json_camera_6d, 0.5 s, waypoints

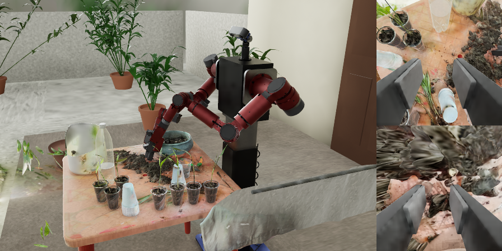R -233 185 2006, -30 94 15, -50 -29 82, 31. L -180 102 1643, -50 79 36, 13 -34 93, 39. Camera 879, 0 -94 -34
{"right": {"position": [-0.233, 0.185, 2.006], "rotation": [-0.814, -0.169, -0.556, -0.498, -0.290, 0.817], "gripper": 0.031}, "left": {"position": [-0.180, 0.102, 1.643], "rotation": [-0.858, -0.510, -0.063, 0.134, -0.340, 0.931], "gripper": 0.039}}

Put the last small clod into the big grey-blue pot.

{"right": {"position": [-0.233, 0.185, 2.006], "rotation": [-0.815, -0.168, -0.555, -0.497, -0.289, 0.818], "gripper": 0.000}, "left": {"position": [-0.180, 0.102, 1.643], "rotation": [-0.858, -0.510, -0.062, 0.134, -0.339, 0.931], "gripper": 0.037}}
